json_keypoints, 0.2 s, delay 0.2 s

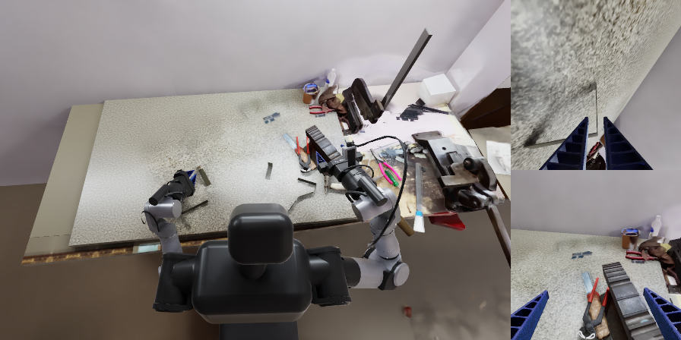R 439 -308 262, 92 28 -26, 29 -96 -2, 103. L 467 261 48, 80 -19 -57, 59 35 72, 19. Camera -91 -14 1120, 47 -1 -88, -3 -100 -1
{"right": {"points": [328.0, -342.1, 293.4, 421.3, -249.3, 263.4, 456.5, -367.6, 261.0]}, "left": {"points": [370.4, 282.7, 116.1, 478.0, 267.3, 61.7, 455.1, 253.7, 33.9]}}

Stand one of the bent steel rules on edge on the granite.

{"right": {"points": [328.0, -342.1, 293.4, 421.4, -249.7, 263.4, 456.4, -367.2, 261.0]}, "left": {"points": [371.2, 283.0, 117.5, 478.8, 267.4, 63.2, 456.3, 253.9, 35.8]}}
